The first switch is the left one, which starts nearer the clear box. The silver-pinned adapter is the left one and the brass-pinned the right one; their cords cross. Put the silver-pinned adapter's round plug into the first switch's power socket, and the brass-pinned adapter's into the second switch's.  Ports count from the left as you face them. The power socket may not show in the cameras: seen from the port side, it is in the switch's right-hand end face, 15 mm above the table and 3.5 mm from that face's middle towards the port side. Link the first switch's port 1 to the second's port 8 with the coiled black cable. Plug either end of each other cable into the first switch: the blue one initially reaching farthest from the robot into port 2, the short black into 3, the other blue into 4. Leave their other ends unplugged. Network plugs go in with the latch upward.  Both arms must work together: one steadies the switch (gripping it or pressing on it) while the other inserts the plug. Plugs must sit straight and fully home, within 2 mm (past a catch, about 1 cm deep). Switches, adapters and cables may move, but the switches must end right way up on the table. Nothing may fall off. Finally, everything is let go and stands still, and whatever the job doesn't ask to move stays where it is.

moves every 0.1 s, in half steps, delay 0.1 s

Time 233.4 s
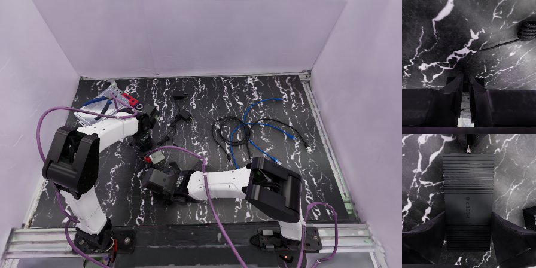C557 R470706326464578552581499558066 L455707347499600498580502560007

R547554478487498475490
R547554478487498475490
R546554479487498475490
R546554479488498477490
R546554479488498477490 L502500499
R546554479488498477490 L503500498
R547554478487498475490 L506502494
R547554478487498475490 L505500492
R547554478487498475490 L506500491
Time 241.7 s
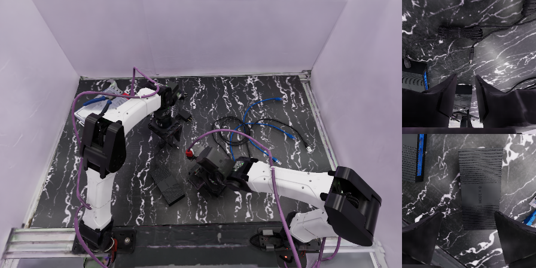C557 R508698327462586535566499575085 L473698368498600497562504579028

R483456534518492524500 L506506517506494499500
R483456534518494524500 L505506516506494499500
R483454534518494524500 L505506516506494499500
R480454532518494522500 L506506517506494499500
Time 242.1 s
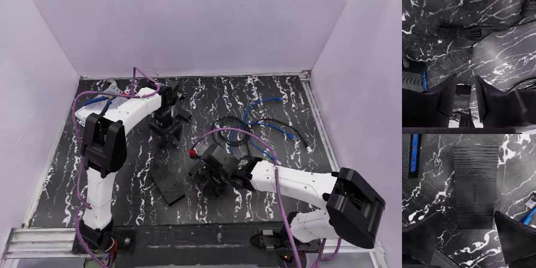C557 R510699328460585533564500577085 L473698368498600496561504579028

R474454530518496522500 L506506517506496499500
R470454528518496522500 L505506516506498499500
R469454526518498522500 L504504514
R470454528518498522500 L504502510
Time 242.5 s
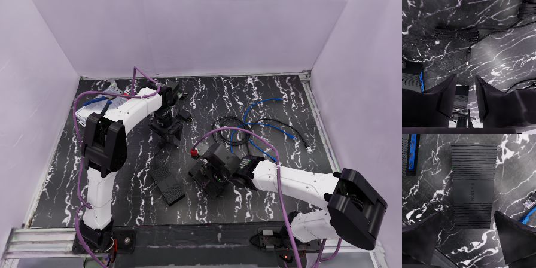C557 R511699328459585532563500578085 L474699369499600498560503580028

R470454528518500522500 L502500503
R472458527517500520500
R478468521513500518500
R483482515509500511500
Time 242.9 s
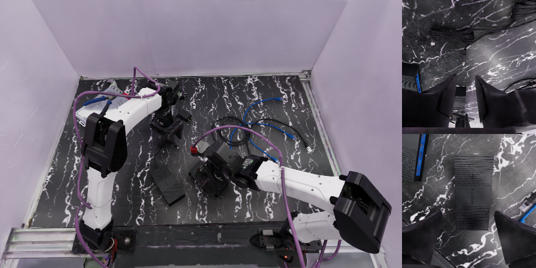C557 R509695330454581536562500578085 L475699370500600499559501580028

R492492510506500506500
R497500502
hold
R502504499
